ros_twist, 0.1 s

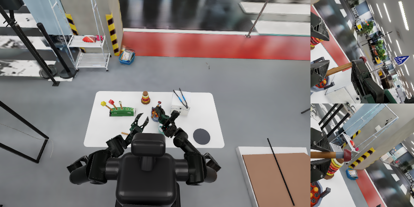R 532 -58 231, 91 35 -23, 15 -78 -61, 14. L 458 41 223, 90 -44 -9, -43 -81 -40, 41. Camera -169 -22 1339, 55 -1 -83, 1 -100 2

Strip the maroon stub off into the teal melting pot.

right_twist: {linear: {x: 0.011, y: 0.049, z: 0.022}, angular: {x: 0.31, y: 0.01, z: -0.10}}
right_gripper: {position: 0.000}
left_twist: {linear: {x: 0.000, y: 0.000, z: 0.000}, angular: {x: 0.00, y: 0.00, z: 0.00}}
left_gripper: {position: 0.042}
